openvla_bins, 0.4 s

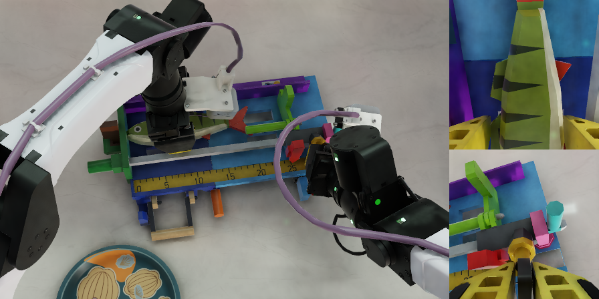R 148 6 824, -16 -38 91, 97 10 21, 11. L -72 -38 869, 11 39 91, 13 91 -40, 53. Camera 859, 4 -41 -91

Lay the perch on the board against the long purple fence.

128 128 128 128 128 128 22 128 128 128 128 128 128 133
